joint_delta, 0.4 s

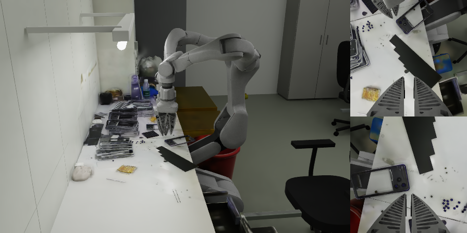R joints 25 -9 -124 -101 66 -50 33, 417 15 55, 0 0 -100, 96 27 0, 12. L joints -56 63 148 -125 -28 31 -64, 410 261 169, -1 -5 -100, -97 24 0, 24. Camera 526 1787 808, -9 -93 -34, -100 10 0

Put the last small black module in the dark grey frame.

R443567462801437562654499 L500500500500500500500502
